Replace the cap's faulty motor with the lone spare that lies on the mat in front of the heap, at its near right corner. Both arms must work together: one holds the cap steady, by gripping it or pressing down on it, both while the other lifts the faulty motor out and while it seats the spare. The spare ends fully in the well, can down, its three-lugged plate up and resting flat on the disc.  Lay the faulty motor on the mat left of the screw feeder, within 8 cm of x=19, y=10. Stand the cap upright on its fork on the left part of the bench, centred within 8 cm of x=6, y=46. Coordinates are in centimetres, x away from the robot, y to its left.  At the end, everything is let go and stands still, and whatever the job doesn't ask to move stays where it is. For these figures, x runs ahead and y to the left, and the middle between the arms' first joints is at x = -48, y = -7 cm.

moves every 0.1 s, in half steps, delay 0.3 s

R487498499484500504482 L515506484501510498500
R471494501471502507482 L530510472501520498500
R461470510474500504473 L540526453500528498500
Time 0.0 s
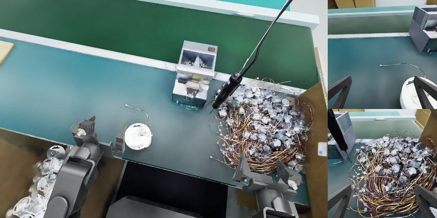C566 R566626267521539590597501477099e548622148 L456625296523536590597503475099e414622182

R451460518479498507484 L533526450501528498500
R464470513489498505492 L518520467500518500500
R474476511493500504485 L516516473498514500500
R476486504488500503484 L520510474500516500500
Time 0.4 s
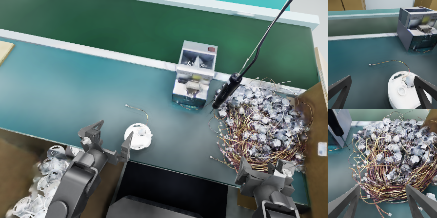C566 R563629265520560578597499475067e547623152 L463627290536533587592501462100e412621179

R474482511491500504491 L518516473500516500500
R476480510495500503500e504500526 L513516476498514500500
R482482509497498503500e509498520 L508516482498510500500
R485486506 L506514484499508502500
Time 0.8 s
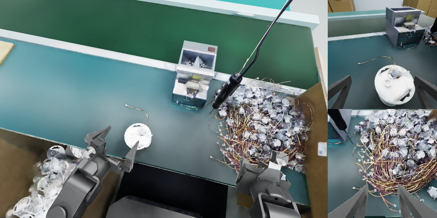C566 R559628265519569570597499475046e546623158 L467628285546531583588500452100e409620177

R500486506 L506516484499508502500
R501488504 L507514486498510500500
R499488504 L503514487498508500500
R499490502 L501514487499506502500
